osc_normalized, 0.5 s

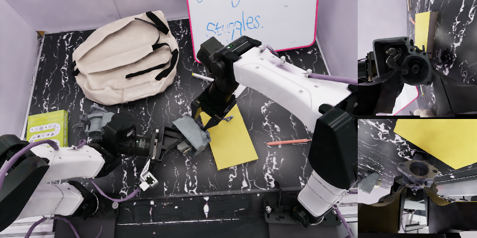R 233 -33 113, -19 25 -95, -63 -77 -8, 37. L 181 30 82, -9 -96 -27, -10 28 -95, 62. Camera 9 -19 717, 36 8 -93, 2 -100 -8

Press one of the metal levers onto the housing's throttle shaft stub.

[-0.034, -0.035, -0.091, -0.102, 0.053, -0.138, 1.00, 0.000, 0.000, 0.000, 0.000, 0.000, 0.000, 0.51]
